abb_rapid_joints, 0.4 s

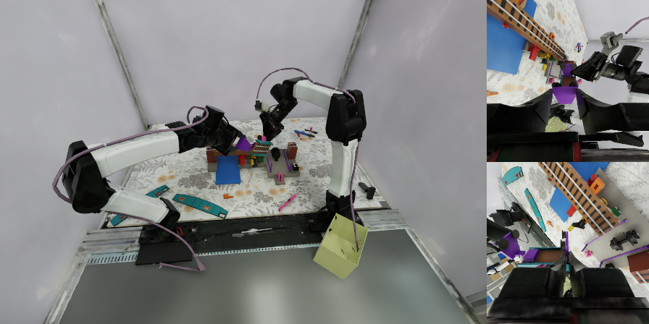R joints 21 109 100 -70 -36 -10, 302 -77 181, -7 61 -79, 56 -63 -54, 5. L joints -51 61 51 -23 -16 -85, 234 42 237, 73 -45 -52, 28 -49 82, 53. Camera -381 67 707, 73 -6 -69, -8 -100 0
T_ROB_R: MoveAbsJ [21.4,109.2,100.5,-70.0,-36.0,-10.0], vmax, fine, tool0;
T_ROB_R: g_MoveTo 4.8;
T_ROB_L: MoveAbsJ [-50.9,61.3,51.3,-23.0,-16.2,-84.6], vmax, fine, tool0;
T_ROB_L: g_MoveTo 53.2;

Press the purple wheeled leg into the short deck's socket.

T_ROB_R: g_MoveTo 0.0;
T_ROB_L: MoveAbsJ [-51.0,62.3,51.4,-20.8,-16.2,-84.7], vmax, fine, tool0;
T_ROB_L: g_MoveTo 12.7;
